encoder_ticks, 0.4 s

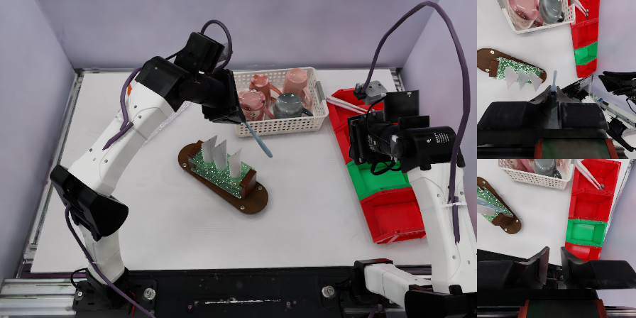R joints 5 65 81 -66 -5 -7, 255 -274 266, 62 13 -77, 24 -97 2, 24. L joints -36 108 124 -66 11 -39, 330 -5 296, 40 -52 -75, -14 -85 52, 11. Camera -173 2 946, 52 -1 -86, -1 -100 0
2103,2793,2964,1296,1996,1963,24,1634,3272,3456,1296,2170,1600,11

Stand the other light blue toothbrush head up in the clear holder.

2095,2781,2961,1297,1971,1955,23,1687,3270,3486,1277,2048,1721,0
